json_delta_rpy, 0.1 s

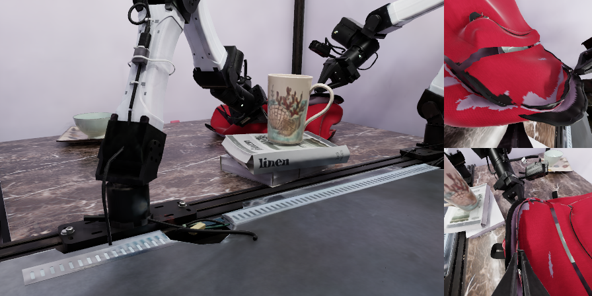R 238 -219 156, 17 76 -62, 96 -27 -6, 8. L 283 -69 81, 16 -84 -51, -62 -49 61, 0. Camera -552 563 269, 83 -49 -25, -51 -86 -1

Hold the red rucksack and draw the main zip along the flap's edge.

{"right": {"position": {"x": -0.2, "y": -5.7, "z": 0.4}, "rotation": {"roll": 0.8, "pitch": -0.5, "yaw": 0.4}, "grip": 0.00}, "left": {"position": {"x": -0.6, "y": -4.5, "z": -0.1}, "rotation": {"roll": -0.2, "pitch": 0.1, "yaw": 0.5}}}
